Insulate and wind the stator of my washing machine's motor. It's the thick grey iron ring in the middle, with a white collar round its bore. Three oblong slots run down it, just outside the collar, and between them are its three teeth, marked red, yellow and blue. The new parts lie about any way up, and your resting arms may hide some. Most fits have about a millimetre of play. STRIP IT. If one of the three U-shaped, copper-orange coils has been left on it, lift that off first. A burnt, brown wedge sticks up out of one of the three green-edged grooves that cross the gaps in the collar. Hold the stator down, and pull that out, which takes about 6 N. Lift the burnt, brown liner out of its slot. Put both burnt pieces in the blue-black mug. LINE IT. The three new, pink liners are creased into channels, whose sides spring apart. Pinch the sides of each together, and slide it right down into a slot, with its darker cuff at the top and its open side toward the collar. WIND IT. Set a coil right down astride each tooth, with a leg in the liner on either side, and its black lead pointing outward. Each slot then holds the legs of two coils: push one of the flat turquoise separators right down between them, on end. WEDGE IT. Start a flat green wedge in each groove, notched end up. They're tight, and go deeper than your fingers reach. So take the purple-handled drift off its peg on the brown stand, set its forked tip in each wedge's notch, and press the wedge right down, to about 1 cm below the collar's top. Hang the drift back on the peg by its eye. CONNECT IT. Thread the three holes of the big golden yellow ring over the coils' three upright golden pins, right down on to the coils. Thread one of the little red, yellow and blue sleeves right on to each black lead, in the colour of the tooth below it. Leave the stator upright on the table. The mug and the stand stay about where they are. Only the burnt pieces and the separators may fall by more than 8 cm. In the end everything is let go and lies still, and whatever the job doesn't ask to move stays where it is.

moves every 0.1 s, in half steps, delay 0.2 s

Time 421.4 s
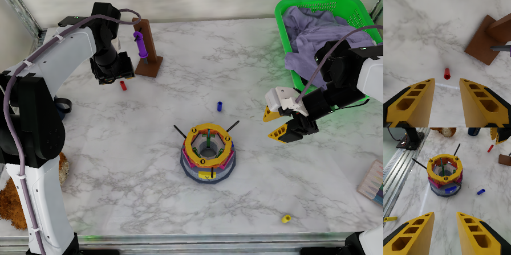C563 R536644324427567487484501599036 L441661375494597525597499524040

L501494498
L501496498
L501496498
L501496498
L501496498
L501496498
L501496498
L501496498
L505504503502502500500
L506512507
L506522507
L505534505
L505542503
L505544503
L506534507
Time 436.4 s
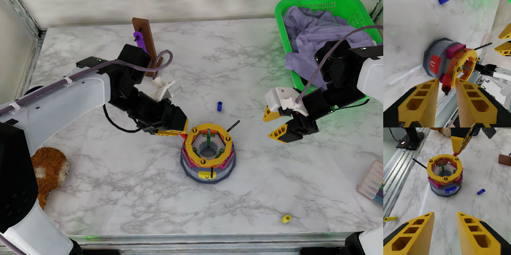C563 R536644324427567487484501599036 L489649324567573485571432482026

hold
R495494505496502491500 L491490498498502500500
R491490512490502482500 L481482496
R480472538487504462500 L465466498496502501500
R468460555481506443500 L455450500496502501500
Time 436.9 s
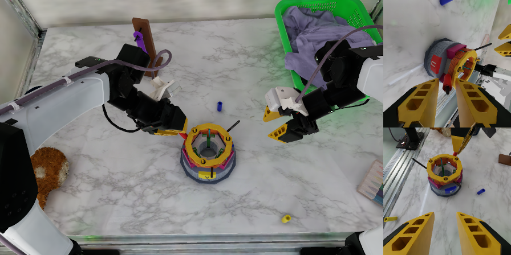C563 R536643325428569488484501599036 L488649325566573485571432483026

R454470574487512437500 L465430498498498500500
R451488581494518438500 L477420489498494500500
R457536580497524441500 L492438485498502500500
R460572583501528442500 L498460492500510500500
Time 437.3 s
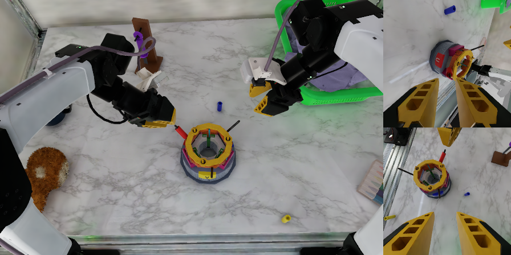C563 R525633339445583490485502599036 L482640327567573488572432484026

R457600580505528450505 L499488496496510501500
R448608584513526458505 L498506492492508502500
R457602572516520470500 L498514490490506502500
R467594563518516481500 L499516494490504502500
